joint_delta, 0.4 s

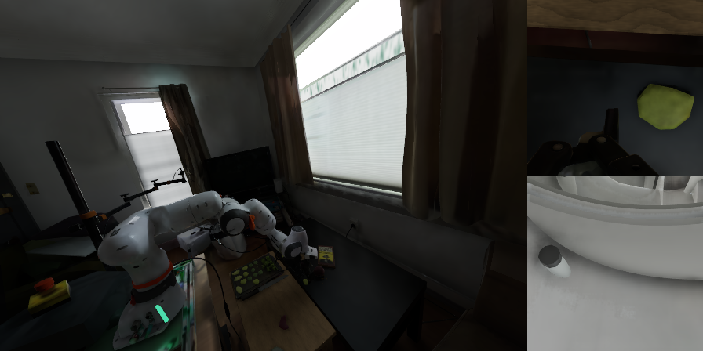R joints -3 85 5 -68 -9 153 2, 660 3 36, 0 -1 -100, -4 100 -1, 61. Camera 255 -620 885, 37 90 -22, 89 -41 -18

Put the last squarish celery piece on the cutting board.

R503504500507503495497499
